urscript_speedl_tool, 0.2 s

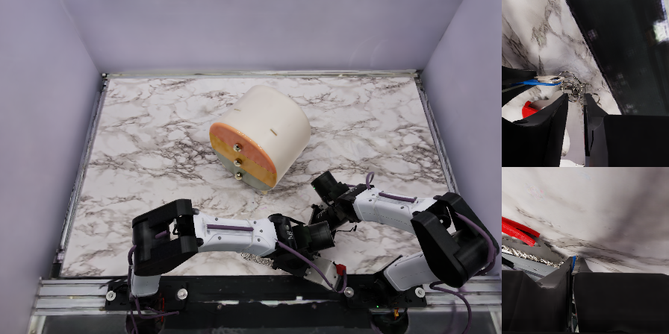R 140 950 289, -43 90 -10, 83 36 -42, 4. L 102 937 242, 31 95 -5, -45 10 -89, 18. Camera 965, 0 87 49, 100 0 0

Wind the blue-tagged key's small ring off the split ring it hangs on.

speedl(in_tool([0.022, -0.010, -0.008, 0.04, 0.01, -0.01]), a=5) # right
rq_move(255) # right
speedl(in_tool([0.000, -0.016, 0.003, 0.00, 0.00, 0.00]), a=5) # left
rq_move(204) # left
